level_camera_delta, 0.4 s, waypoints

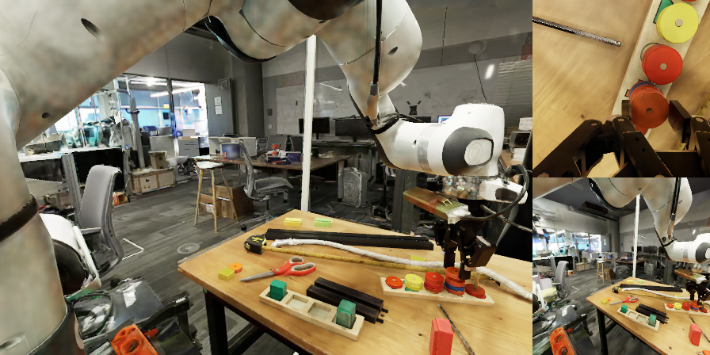R 404 328 519, -1 100 0, -8 0 100, 35. Camera 395, -1 21 98, 100 3 0

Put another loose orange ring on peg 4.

R502505501500500499465
